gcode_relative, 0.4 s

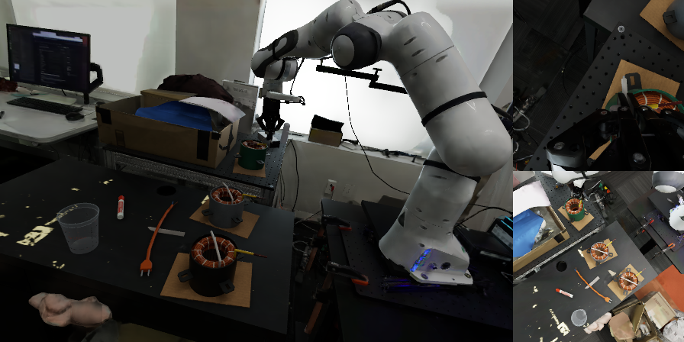R 444 -452 236, -15 34 -93, 87 49 4, 6. Camera 406 577 572, 6 -90 -44, -98 -14 16

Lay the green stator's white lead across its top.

G91 G1 X16.9 Y5.1 Z-0.3 A0.2 B-0.2 C-16.5 S0.5
